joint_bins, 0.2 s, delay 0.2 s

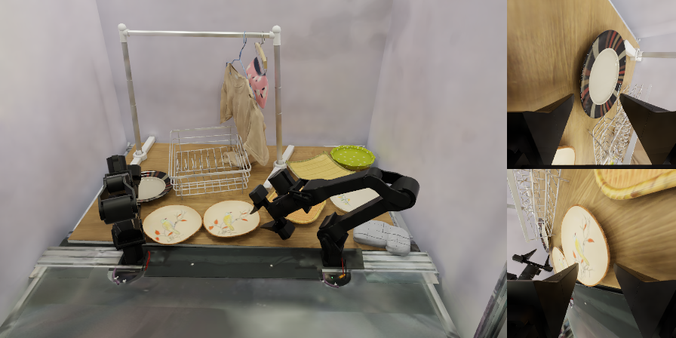R joints 61 49 16 -10 -1 89, 122 -75 59, 34 64 -68, -32 -61 -73, 53. L joints 22 48 16 -11 13 -79, 253 362 62, 75 5 -66, 66 6 75, 70. Camera -813 -78 822, 85 2 -52, 2 -100 0

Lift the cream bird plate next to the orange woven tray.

127 130 126 132 127 127 156 128 128 128 128 128 128 213
